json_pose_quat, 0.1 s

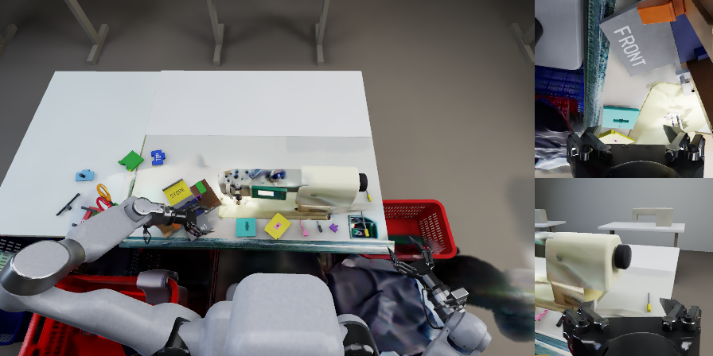R 294 -447 188, 89 36 -29, 37 -93 -1, 88. L 389 224 97, 14 -68 -72, 98 19 0, 87. Camera 59 -20 1171, 43 3 -90, 2 -100 -2
{"right": {"position": [0.294, -0.447, 0.188], "rotation": [0.119, -0.788, -0.149, -0.586], "gripper": 0.088}, "left": {"position": [0.389, 0.224, 0.097], "rotation": [0.292, 0.589, 0.715, -0.238], "gripper": 0.087}}

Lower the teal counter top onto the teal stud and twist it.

{"left": {"position": [0.388, 0.167, 0.071], "rotation": [0.278, 0.627, 0.679, -0.260]}}
